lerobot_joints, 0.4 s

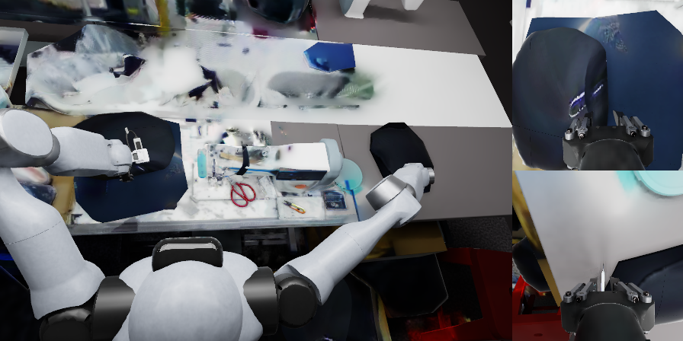R joints -138 -35 17 41 39 21 -28, 374 -875 31, 9 -42 -90, 99 -3 12, 24. L joints 113 72 -41 -109 -90 22 0, 475 241 52, 26 7 -96, -93 -25 -27, 41. Camera 0 -11 1137, 40 -19 -90, -8 -98 18
{"right_j1.pos": -137.9, "right_j2.pos": -35.2, "right_j3.pos": 17.2, "right_j4.pos": 41.4, "right_j5.pos": 39.2, "right_j6.pos": 21.1, "right_j7.pos": -28.2, "right_grip.pos": 27, "left_j1.pos": 112.7, "left_j2.pos": 71.6, "left_j3.pos": -40.9, "left_j4.pos": -108.8, "left_j5.pos": -90.3, "left_j6.pos": 21.9, "left_j7.pos": 0.3, "left_grip.pos": 46}

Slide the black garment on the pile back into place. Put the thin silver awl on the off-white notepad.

{"right_j1.pos": -145.3, "right_j2.pos": -35.1, "right_j3.pos": 20.9, "right_j4.pos": 35.9, "right_j5.pos": 41.7, "right_j6.pos": 22.5, "right_j7.pos": -28.6, "right_grip.pos": 19, "left_j1.pos": 116.2, "left_j2.pos": 71.7, "left_j3.pos": -41.5, "left_j4.pos": -107.4, "left_j5.pos": -91.4, "left_j6.pos": 21.8, "left_j7.pos": -1.9, "left_grip.pos": 35}
